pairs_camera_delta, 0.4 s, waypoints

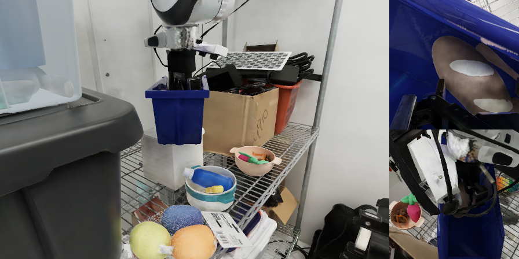R -29 -48 643, 3 91 40, 44 35 -83, 89. Camera 380, -1 -93 -36

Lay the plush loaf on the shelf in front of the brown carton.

position x=-3 y=+7 z=+9 rotation rx=+1.2 ry=-0.6 rz=+0.9 grip=-4
